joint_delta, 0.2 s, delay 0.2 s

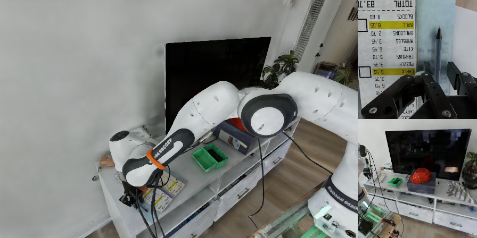R joints 45 71 10 -64 -9 127 29, 563 -408 18, -7 16 -99, 89 45 1, 28. Camera 644 51 731, -42 -74 -53, -89 46 5

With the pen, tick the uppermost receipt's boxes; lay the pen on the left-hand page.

R500501499501499495496472
